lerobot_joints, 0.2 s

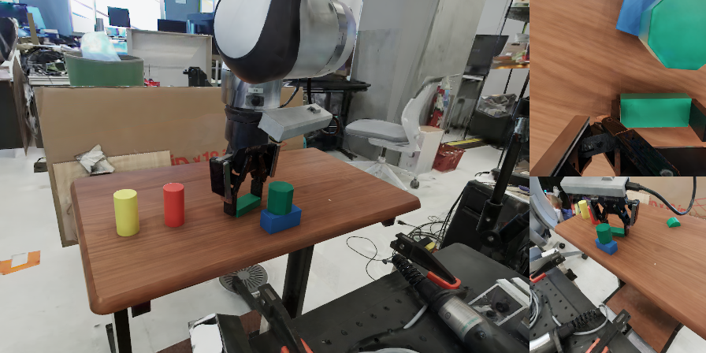R joints -4 27 12 -129 -14 155 -4, 532 83 11, 0 0 -100, -40 92 0, 60. Camera 112 310 273, 78 -49 -40, -50 -86 9
{"j1.pos": -4.4, "j2.pos": 27.3, "j3.pos": 11.7, "j4.pos": -128.6, "j5.pos": -14.3, "j6.pos": 155.3, "j7.pos": -4.4, "grip.pos": 72}

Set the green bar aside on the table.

{"j1.pos": -4.5, "j2.pos": 26.8, "j3.pos": 11.8, "j4.pos": -128.9, "j5.pos": -14.2, "j6.pos": 155.2, "j7.pos": -4.4, "grip.pos": 24}
